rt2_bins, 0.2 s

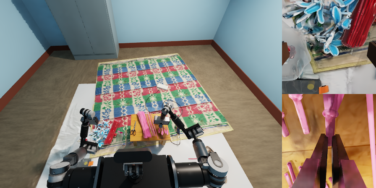R 458 -222 293, 5 4 -100, 12 99 5, 4. L 489 468 281, 1 0 -100, -4 -100 0, 74. Camera -81 -42 1432, 65 0 -76, -3 -100 -3

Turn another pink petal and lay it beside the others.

0 126 127 120 121 138 155 253 128 128 128 128 128 128 0
